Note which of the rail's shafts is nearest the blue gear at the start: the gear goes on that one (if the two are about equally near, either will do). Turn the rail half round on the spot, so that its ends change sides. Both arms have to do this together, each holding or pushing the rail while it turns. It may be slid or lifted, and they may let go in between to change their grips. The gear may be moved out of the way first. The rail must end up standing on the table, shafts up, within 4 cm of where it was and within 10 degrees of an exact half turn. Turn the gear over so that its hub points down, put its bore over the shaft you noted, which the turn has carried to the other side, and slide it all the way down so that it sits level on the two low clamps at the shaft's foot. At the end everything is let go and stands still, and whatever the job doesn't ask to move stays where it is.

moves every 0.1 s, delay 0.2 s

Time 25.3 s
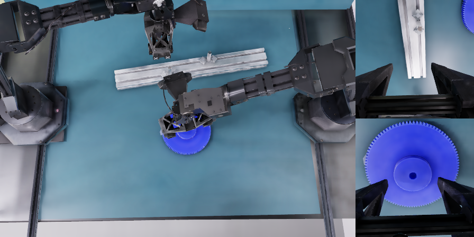C574 R509727311502600499595499532072 L490692360500600499511499401054

R501510500
R501510499
R501510499
R501507499
R501503499
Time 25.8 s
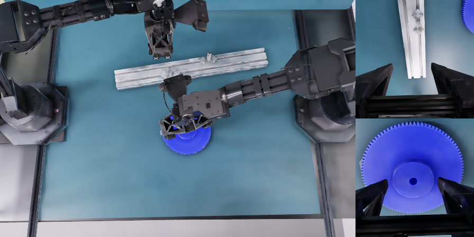C574 R509731311502600499595499532072 L490692360500600499511499401054

R501502499
R502502500
hold
hold
hold
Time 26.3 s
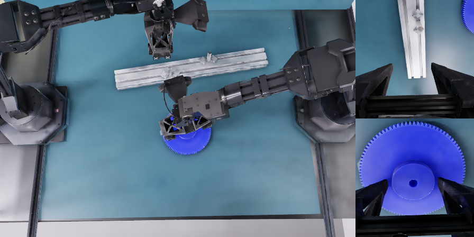C574 R509732311502600499595498531072 L490692360500600499511499401054

R501500500500500500460
R501500500500500500460
R501501500500500500460
R500500500500500500460
R501500500500500500460
R501491500 L500498498
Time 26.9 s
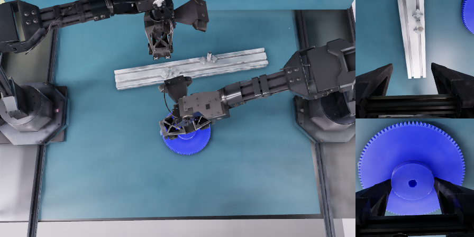C574 R509732311502600499595499531060 L490692360500600499511499401054

R501483500 L501495496499499500500
R500468500505500501490 L502489493498499500500
R496455501509501503490 L503486489496500500500
R492453500509500506490 L504488490497501500500
R488449500512500508490 L504488489496500499500
R489448502517501509490 L505487487496500499500
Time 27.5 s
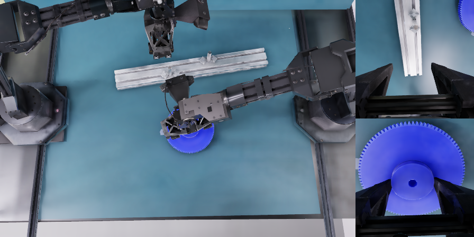C574 R511725311505600507595493530060 L491688358500600496512496401054

R488448503520501509490 L506487485495500499500
R488450503521501510490 L506487484495500500500
R487456505521501509490 L506488483495500499500
R487459507521501510490 L505489483495500499500
R487466507521501509490 L506491483495500499500
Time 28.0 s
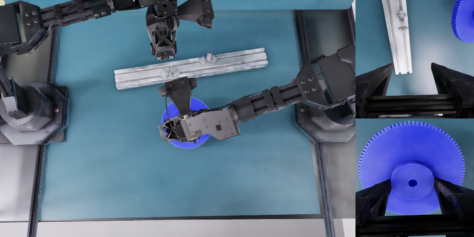C574 R509713311499595532596492527060 L492683353501600490513490401054

R488472507522502508490 L506492483495500500500
R488479508522502507490 L506493482494501500500
R488482509523502507490 L506495482494501500500
R489485510523502507490 L506496482495500499500
R489486512523502507490 L506497481495500499500
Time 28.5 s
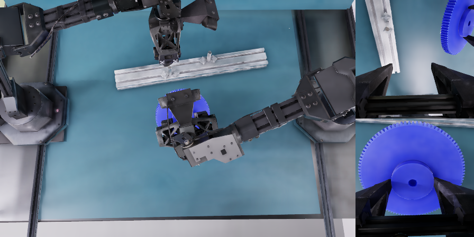C574 R506704313492580560597493522060 L495680346501599483514483402054

R489488512522501507490 L507497480495501499500
R489489513522501508490 L506498481495500499500
R491489510515501506490 L505499487496500499500
R493489508514501505490 L504500488496500499500
R494490509514501505490 L504501489497501499500
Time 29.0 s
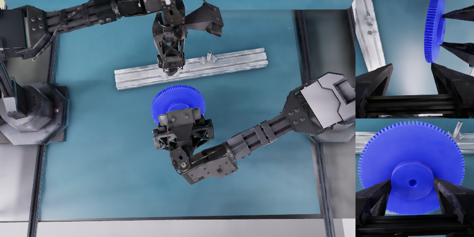C574 R502704318488555582598494518060 L497679338503597476514476404054

R494490509513501506490 L504501489497501500500
R495490508511501505490 L503502489
R496490508511501504490 L503502490498500500500
R496492508511501503490 L503501490497500499500
R497492508511501504490 L503502490497501499500
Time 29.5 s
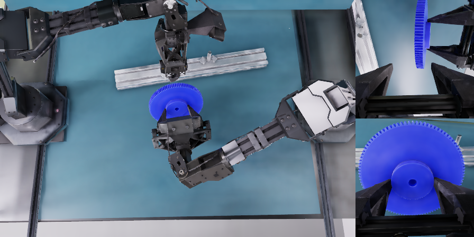C574 R501704320487542590599495516060 L499679335503596473514473405054

R497491507509501504490 L502502491
R497490505507500503490 L501503493
R498490503504500502490 L500503496
R498490503503500502490 L500503497
R498491502503500502490 L499502498
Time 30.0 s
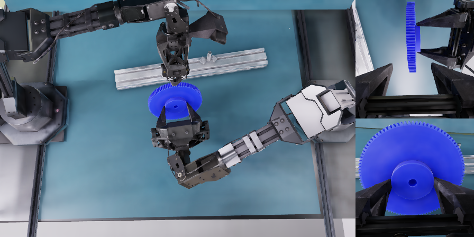C574 R501705322487533593599496515060 L500679332504596471513471405054

R499491502503500502490 L499502498
R499493502 L499502499
R499495501 L499502498
R499496502
R500497501
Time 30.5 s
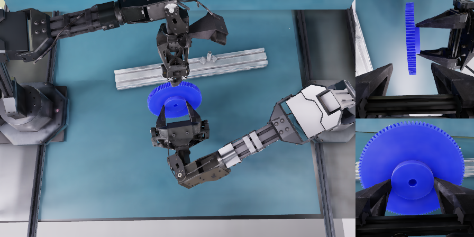C574 R500703322486531594599496515060 L500680332504595470513470406054

R500498500
R500497501
R500498500
R500498500
R500498500
hold
R500497501
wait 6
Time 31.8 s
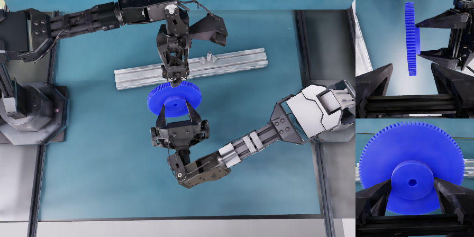C574 R500703322486531594599497515060 L500680332504595470513470406054

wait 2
L497507498
L494515495
L495519493
L496516493
L498511494
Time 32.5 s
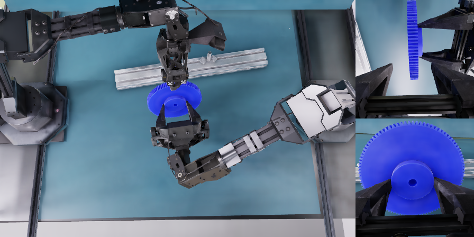C574 R500703322486531594599497515060 L499685331502595470515470406054

L499507496
L499505497
L499504496
L499502497
L500501497
